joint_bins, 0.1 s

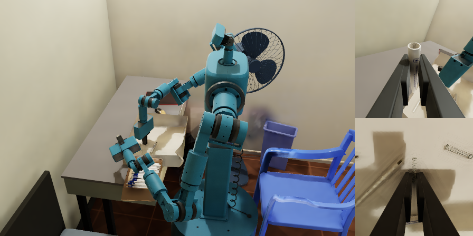R joints 148 -99 15 68 53 -94 -86, 445 -77 12, 0 0 -100, -38 -93 0, 4. L joints -102 -64 142 -109 -48 15 7, 531 114 177, 49 -86 -14, -82 -51 27, 9. Camera 36 1492 1290, 11 -82 -56, -99 -13 0

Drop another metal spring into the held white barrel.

129 128 129 130 129 125 129 2 128 128 128 128 128 128 128 0
